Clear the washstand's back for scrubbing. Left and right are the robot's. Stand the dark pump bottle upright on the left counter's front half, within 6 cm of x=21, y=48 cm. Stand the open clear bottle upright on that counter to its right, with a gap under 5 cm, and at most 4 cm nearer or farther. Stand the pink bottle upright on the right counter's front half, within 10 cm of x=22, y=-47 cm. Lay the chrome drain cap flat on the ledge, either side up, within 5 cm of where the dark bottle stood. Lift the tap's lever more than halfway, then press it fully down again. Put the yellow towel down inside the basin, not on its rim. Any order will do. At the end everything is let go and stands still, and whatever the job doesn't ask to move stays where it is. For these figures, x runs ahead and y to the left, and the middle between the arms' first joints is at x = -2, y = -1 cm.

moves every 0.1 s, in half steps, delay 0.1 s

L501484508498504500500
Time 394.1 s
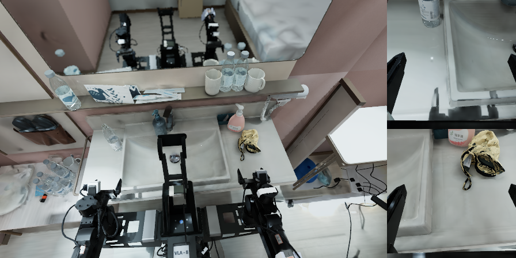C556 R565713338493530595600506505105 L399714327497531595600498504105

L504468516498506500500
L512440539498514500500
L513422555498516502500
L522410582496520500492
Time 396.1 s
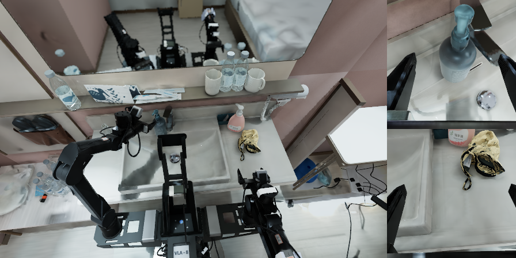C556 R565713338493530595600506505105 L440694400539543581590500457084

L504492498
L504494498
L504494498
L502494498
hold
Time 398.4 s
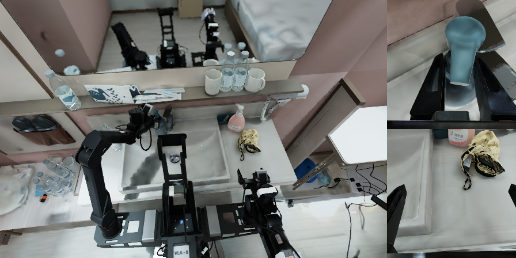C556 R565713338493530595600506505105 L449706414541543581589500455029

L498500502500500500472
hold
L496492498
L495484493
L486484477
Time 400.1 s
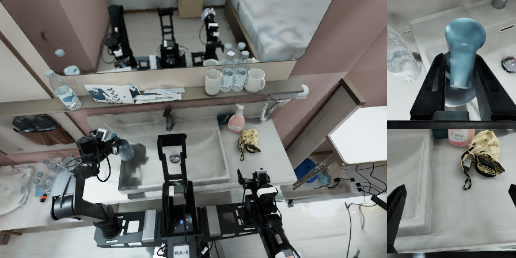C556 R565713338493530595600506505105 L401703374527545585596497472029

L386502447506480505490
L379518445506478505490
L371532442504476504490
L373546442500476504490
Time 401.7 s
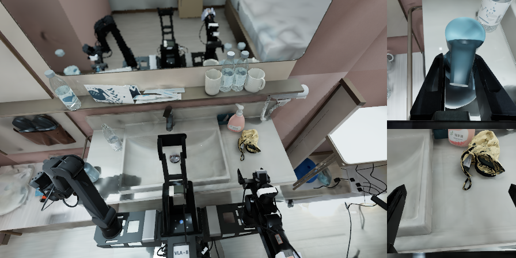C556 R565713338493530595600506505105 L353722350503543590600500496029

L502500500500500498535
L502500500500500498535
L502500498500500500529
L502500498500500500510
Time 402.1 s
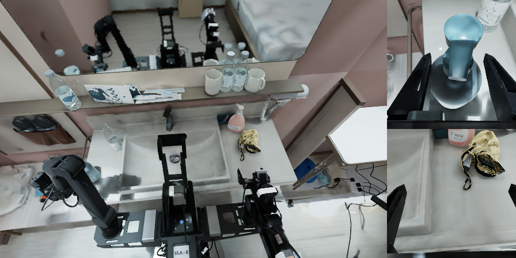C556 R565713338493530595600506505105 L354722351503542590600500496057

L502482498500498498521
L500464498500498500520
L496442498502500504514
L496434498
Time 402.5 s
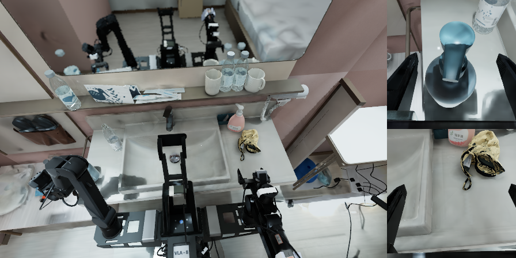C556 R565713338493530595600506505105 L355719350503543590600498497081

L496430500
L498428500
L509428513500496502500
L518428528500494502500
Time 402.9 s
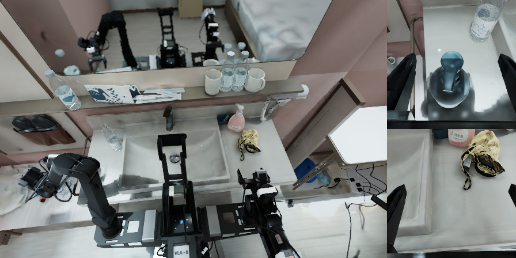C556 R565713338493530595600506505105 L355707350503543590600498498084

L538440548501494506500
L551456559501492506500
L568470569501494506500
L574478573502494504500
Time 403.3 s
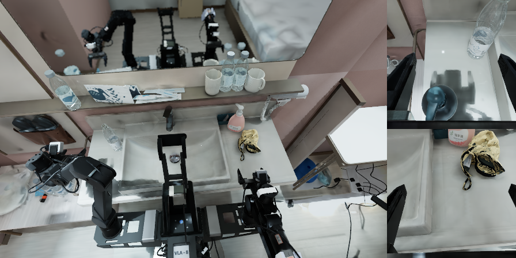C556 R565713338493530595600506505105 L360697359494543590600499507084

L574478573502496502500
L572478569502496500500
L568476569502496500500
L570476569502498500500
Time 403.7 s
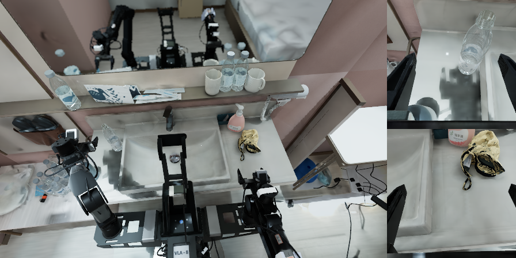C556 R565713338493530595600506505105 L371694372485544589599501517084

L559480556502500498500
L546488542502500498500
L522496522
L513498511
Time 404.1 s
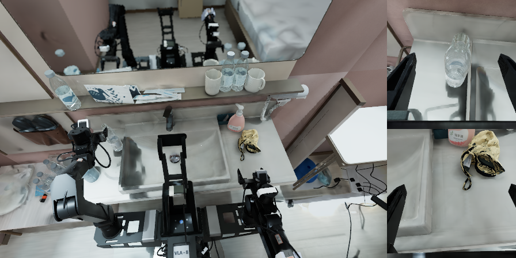C556 R565713338493530595600506505105 L381690381482542589598501520084

L502498502
hold
hold
L499514514500500500493
L498528526500502500493
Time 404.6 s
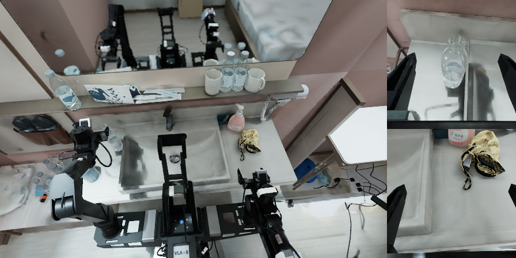C556 R565713338493530595600506505105 L381690382482542589598501519083

L496554544498502498483
L493572552496502498486
L495566552496502500484
L496550544496500500490
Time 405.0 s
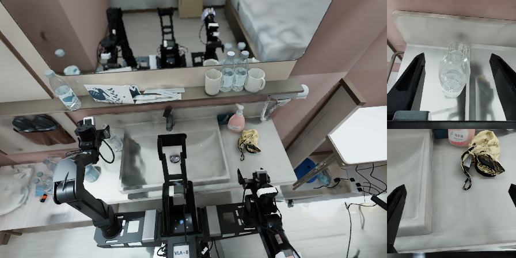C556 R565713338493530595600506505105 L380699391483541589598500519064

L497530536498500500488
L495518534500500500492
L496506524502500500460
L499504510500500500460
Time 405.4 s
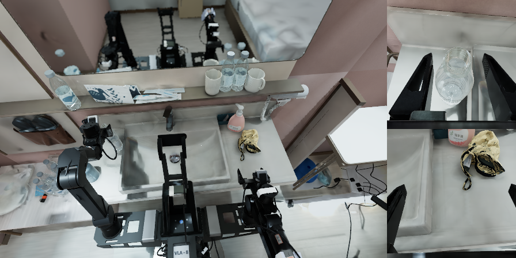C556 R565713338493530595600506505105 L379705398483543589598500519044

L500500502500500500463
L500496502502500500474
L500496502502500500474
L500498502500500500474
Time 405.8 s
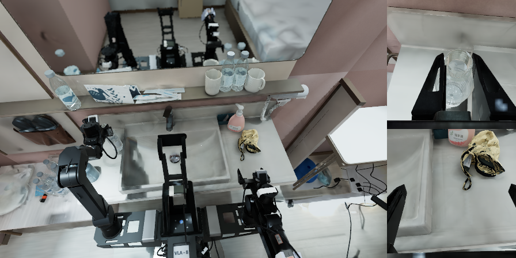C556 R565713338493530595600506505105 L379705398483543589598500519027

L500498500
hold
hold
hold
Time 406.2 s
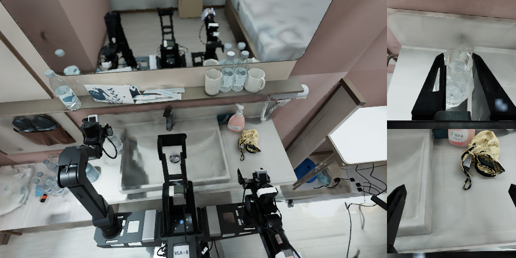C556 R565713338493530595600506505105 L379705399483543589598500519027

L499486494
L497472488
L493464467
L491466447
L488482411
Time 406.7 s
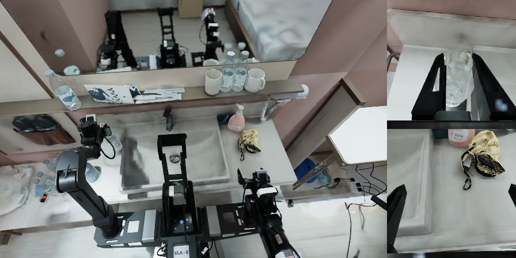C556 R565713338493530595600506505105 L379701395483543589598500518027

L491500385
L488506368
L488504366
L487506384
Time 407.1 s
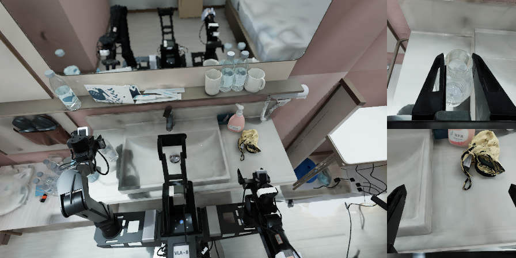C556 R565713338493530595600506505105 L378699374485542589599499517027

L487506406500494502490
L488516439500494502490
L490524459500492502490
L498530476
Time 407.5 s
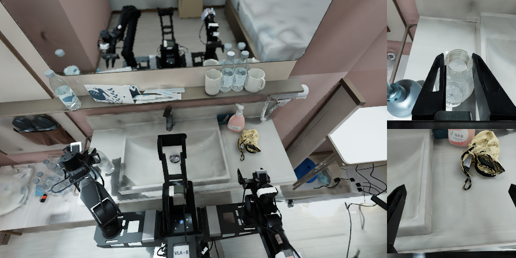C556 R565713338493530595600506505105 L376701358483542589598499519027

L499532484
L501522492
L500512496
L500504498
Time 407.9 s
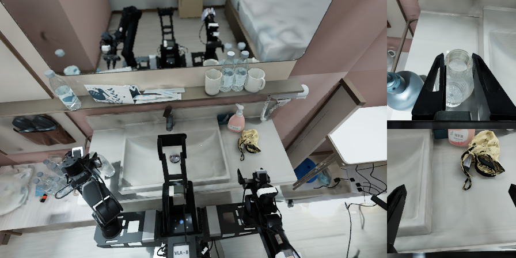C556 R565713338493530595600506505105 L376705356482542589598500520027

hold
L498504498
hold
hold
hold
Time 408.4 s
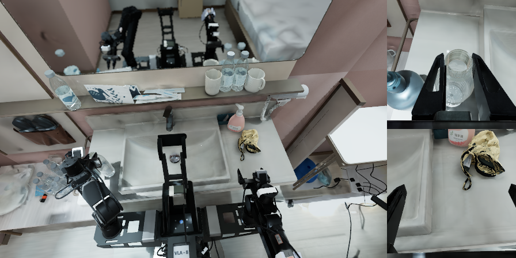C556 R565713338493530595600506505105 L376705356482542589598500520027

hold
L500500500500500500524
L500500500500500500524
L500498500500500500521
hold
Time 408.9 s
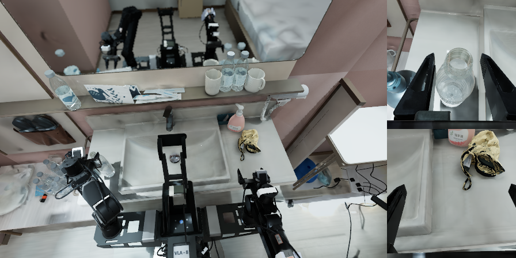C556 R565713338493530595600506505105 L376705356482542589598500520048

L500480498
L502464496
L504444498500502502508
L510438501500502504508
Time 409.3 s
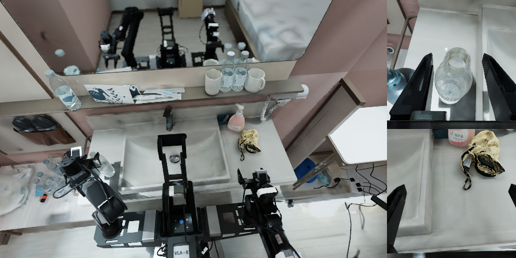C556 R565713338493530595600506505105 L376702355484544588598498519052

L528458507500504504511
L547480512500510504507
L563500516498516500508
L565508518496516498505
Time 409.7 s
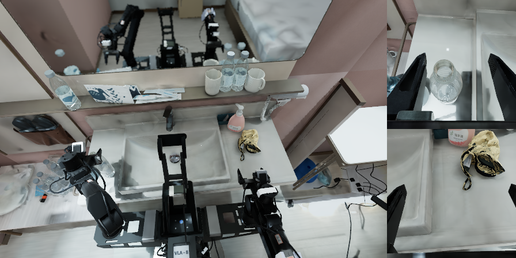C556 R565713338493530595600506505105 L381697356484545588599502517064

L567508518496518498508
L569510516496518498506
L573512517496518498509
L579514519494520497506
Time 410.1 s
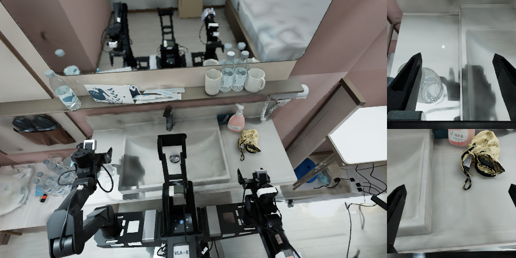C556 R565713338493530595600506505105 L392698359489547588599503510074

L592528523492524499512
L604536526490526499509
L620554529488530499511
L624572530486532501506
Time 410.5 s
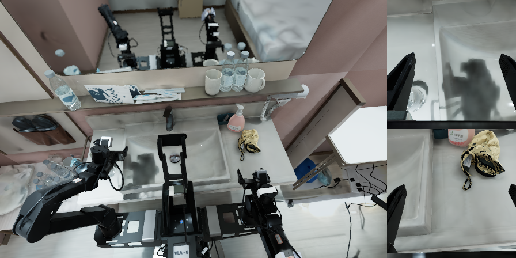C556 R565713338493530595600506505105 L408703364501550586600503497087

L618590527484530503500
L606598524486528503500
L598606523486528505500
L594610521486528505500
